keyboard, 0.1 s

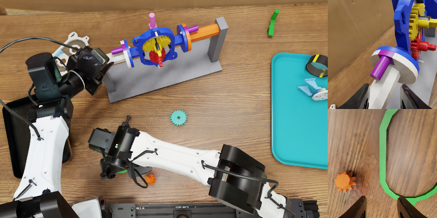R -96 826 120, 0 100 0, -37 0 93, 32. L -177 662 371, 55 38 75, 69 29 -66, 31. Camera 908, -2 94 33, 100 2 0

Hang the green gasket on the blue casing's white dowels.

R> d1 f4 w2
